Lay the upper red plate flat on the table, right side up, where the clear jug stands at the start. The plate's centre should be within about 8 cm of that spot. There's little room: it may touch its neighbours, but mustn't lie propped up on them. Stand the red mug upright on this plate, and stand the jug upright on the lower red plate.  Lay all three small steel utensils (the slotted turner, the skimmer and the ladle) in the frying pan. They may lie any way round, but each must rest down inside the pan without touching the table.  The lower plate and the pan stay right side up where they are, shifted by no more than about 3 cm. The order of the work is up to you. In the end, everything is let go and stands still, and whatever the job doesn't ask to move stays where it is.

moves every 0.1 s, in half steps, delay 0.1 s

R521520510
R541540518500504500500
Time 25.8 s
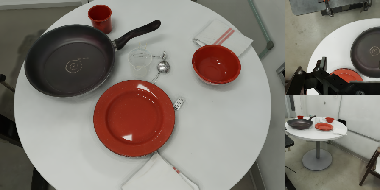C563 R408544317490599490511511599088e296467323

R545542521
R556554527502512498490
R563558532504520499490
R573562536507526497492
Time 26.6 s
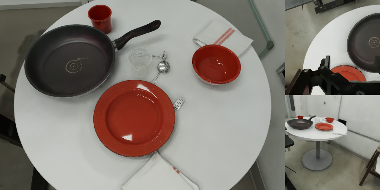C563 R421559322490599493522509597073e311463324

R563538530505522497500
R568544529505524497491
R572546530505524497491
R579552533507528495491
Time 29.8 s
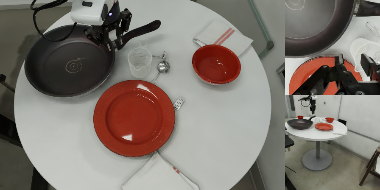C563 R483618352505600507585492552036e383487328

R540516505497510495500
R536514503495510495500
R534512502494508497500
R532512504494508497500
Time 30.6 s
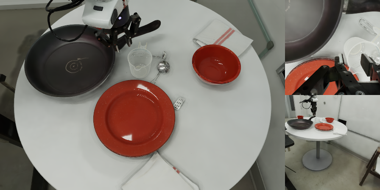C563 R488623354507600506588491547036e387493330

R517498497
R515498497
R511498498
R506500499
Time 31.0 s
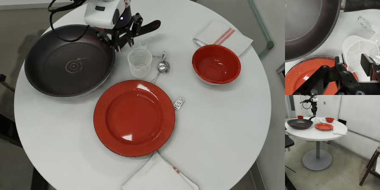C563 R490622354508600505588491546036e388493330

hold
hold
hold
hold
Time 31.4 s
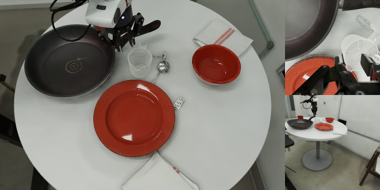C563 R491623353508600504589491546036e388494331

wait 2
R501526486
R503548474
R505554472
R508562479
R510558490
R513552496
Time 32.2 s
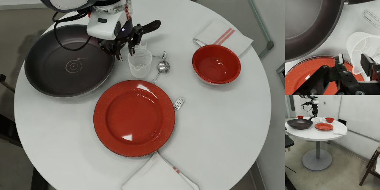C563 R490630350507600503589492544036e390497330

R513542498
R513534498
R511526498
R510522500
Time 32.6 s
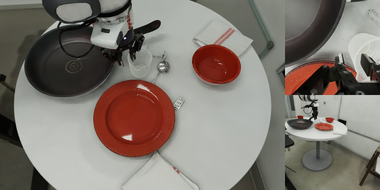C563 R491637350507600503589492544036e393502331

R508520500
R508520500
R508520500
R508518500
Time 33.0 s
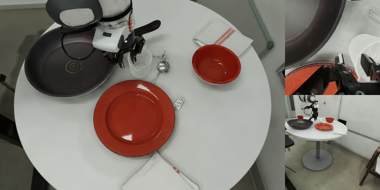C563 R491640350507600504589492544036e394504331

R508512500
R506506499
R506502499502496498464
R504500499502496498464
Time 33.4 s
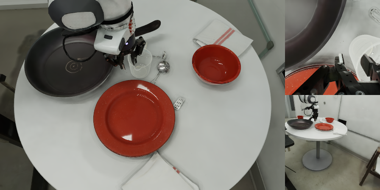C563 R492642350507600504589492544034e395505331

R504500499502496498467
R502502498502498498477
R500502498502498498487
hold
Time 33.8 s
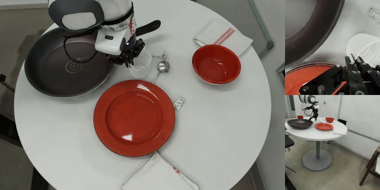C563 R493641350509600504589491545003e395505331

R495502503
R495502503
R495502505
R495502505
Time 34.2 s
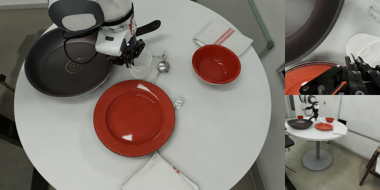C563 R493641349509600504588490546003e395506330

R495502505
R495502503
R494502501
R494502501
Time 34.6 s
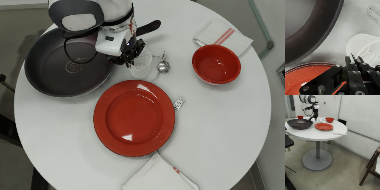C563 R493641350509599505588490546003e395506330

R494502501
R494502501
R494502501
R494502501
R494500501
R494500501
R494500501
R494500501
R494500501
R494500501
R494500501
R492468499500496502497
R493434497500492502497
R487400492500476502497
R483370483498462502497
